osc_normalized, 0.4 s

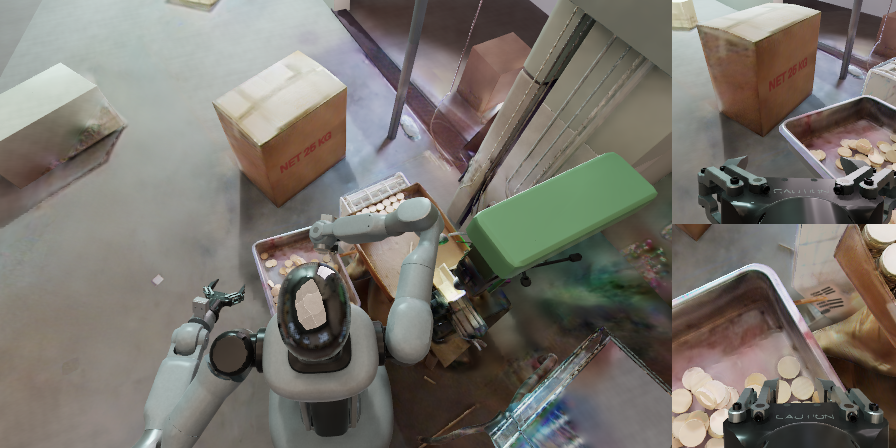R 451 -21 647, 17 -4 -98, -19 -98 1, 41. L 299 331 784, 79 -20 -58, -24 -97 0, 101. Camera -144 -34 2044, 46 -2 -89, -5 -100 -1

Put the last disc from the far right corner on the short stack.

[-0.018, 0.050, -0.105, 0.007, 0.018, -0.185, 0.18, 0.000, 0.000, 0.000, 0.000, 0.000, 0.000, -1.00]
